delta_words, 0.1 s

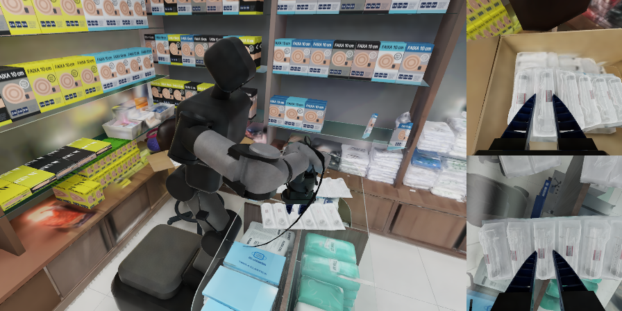R 242 674 754, 0 98 21, 100 0 -2, 29. L -340 881 1577, -28 76 58, 90 0 44, 31. Camera 693, 0 48 88, 100 0 0

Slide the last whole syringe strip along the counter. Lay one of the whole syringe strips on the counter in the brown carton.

R right 3 away 6 tipaway 0 close 29 L left 2 down 6 near 4 tipaway 0 close 31
